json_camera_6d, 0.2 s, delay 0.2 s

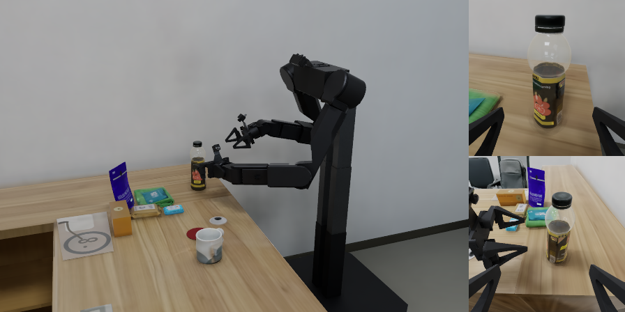R -13 -59 2139, -87 46 -19, -35 -31 88, 99. L -115 44 2062, -54 -11 83, 83 -19 52, 99. Camera 895, 0 -94 -34
{"right": {"position": [-0.013, -0.059, 2.139], "rotation": [-0.345, -0.834, -0.431, -0.354, -0.309, 0.883], "gripper": 0.099}, "left": {"position": [-0.115, 0.044, 2.062], "rotation": [-0.106, -0.975, -0.195, 0.834, -0.194, 0.517], "gripper": 0.099}}

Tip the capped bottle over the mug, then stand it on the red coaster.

{"right": {"position": [-0.013, -0.059, 2.139], "rotation": [-0.346, -0.834, -0.431, -0.354, -0.309, 0.883], "gripper": 0.099}, "left": {"position": [-0.125, 0.046, 2.081], "rotation": [-0.107, -0.976, -0.190, 0.834, -0.192, 0.518], "gripper": 0.099}}
